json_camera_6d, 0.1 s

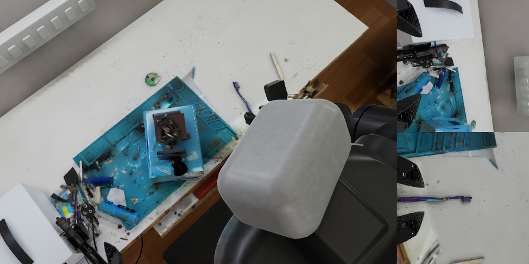R 183 -68 1049, -26 -27 93, 91 -40 14, 42. L -265 279 756, -39 -51 77, 89 -44 16, 92. Camera 1013, 0 -32 -95
{"right": {"position": [0.183, -0.068, 1.049], "rotation": [-0.330, -0.876, -0.352, 0.907, -0.397, 0.139], "gripper": 0.042}, "left": {"position": [-0.265, 0.279, 0.756], "rotation": [-0.255, -0.741, -0.621, 0.887, -0.435, 0.156], "gripper": 0.092}}

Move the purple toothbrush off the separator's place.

{"right": {"position": [0.179, -0.072, 1.064], "rotation": [-0.331, -0.876, -0.351, 0.907, -0.398, 0.137], "gripper": 0.042}, "left": {"position": [-0.265, 0.279, 0.756], "rotation": [-0.255, -0.741, -0.621, 0.887, -0.435, 0.156], "gripper": 0.092}}
